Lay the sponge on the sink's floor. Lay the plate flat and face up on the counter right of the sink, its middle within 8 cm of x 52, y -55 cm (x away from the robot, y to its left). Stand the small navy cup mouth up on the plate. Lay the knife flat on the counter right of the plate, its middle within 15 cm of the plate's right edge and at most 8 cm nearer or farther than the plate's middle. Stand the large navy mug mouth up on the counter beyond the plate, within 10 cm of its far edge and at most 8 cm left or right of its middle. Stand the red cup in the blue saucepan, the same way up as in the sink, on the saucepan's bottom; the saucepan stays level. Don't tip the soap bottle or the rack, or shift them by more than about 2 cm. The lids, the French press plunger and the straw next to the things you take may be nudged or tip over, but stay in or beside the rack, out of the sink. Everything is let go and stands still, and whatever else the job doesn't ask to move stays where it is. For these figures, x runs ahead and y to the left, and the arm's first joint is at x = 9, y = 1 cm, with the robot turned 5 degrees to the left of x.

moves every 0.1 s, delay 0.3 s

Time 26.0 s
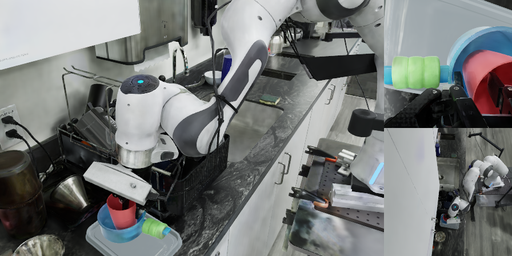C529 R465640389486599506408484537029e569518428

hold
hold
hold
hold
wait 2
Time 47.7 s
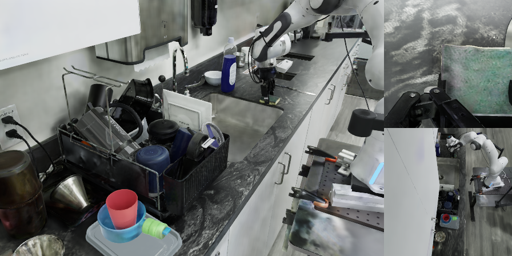C529 R595656595518598490453500412062e617527507

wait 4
R498494498
R496489497
R490472494
R485456491
R477445481499500500490
R471441469499500500490
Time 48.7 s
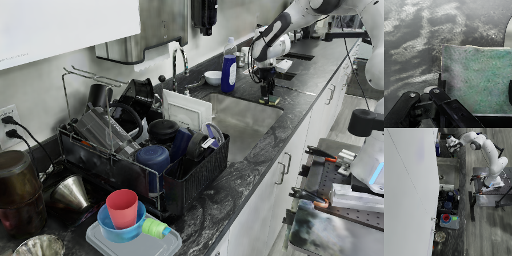C529 R594656596518598490453500412062e617525506

R462452453498499500490
R457464441498498500490
R456484434497497500490
R457498433498497499490
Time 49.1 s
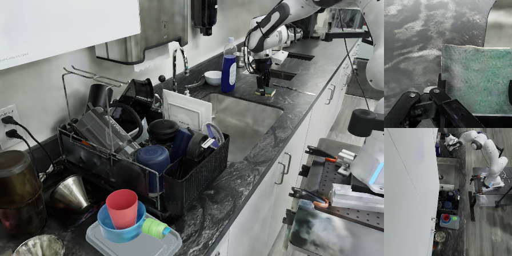C529 R585642593518598493456502410062e615519502

R464518442499498500490
R470532452500498500490
R480551464
R486566475
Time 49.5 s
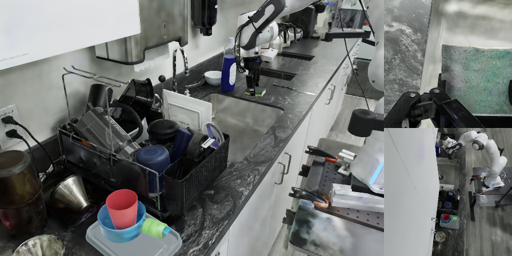C529 R570641576519598491462499408062e610513496

R492579486
R496587495
R499585502
R497580507
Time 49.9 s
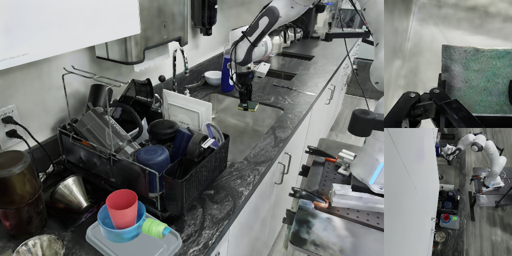C529 R564658565519598491464499407062e605518497

R495565510
R494552510
R493536510
R493524510
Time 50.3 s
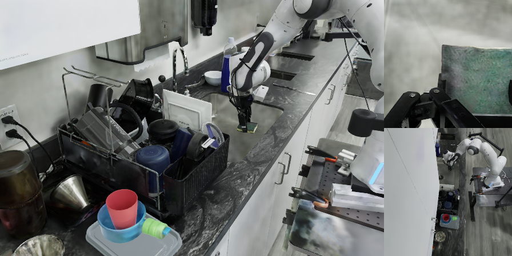C529 R565683563519598490464498407062e601532502

R494512509
R495505508
R496501507502502500523
R496500506502502500523
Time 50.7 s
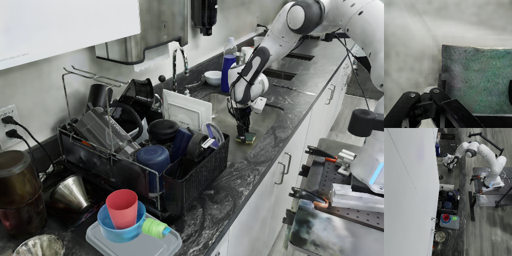C529 R565693564519598491464498407062e599541504

R497500505502502500523
R497501503501502500515
R498501502501501500506
hold
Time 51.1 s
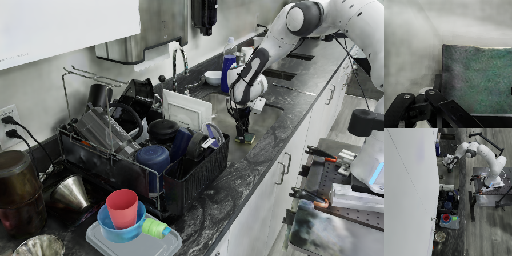C529 R564693565519598492464499407078e599543504

hold
hold
hold
hold
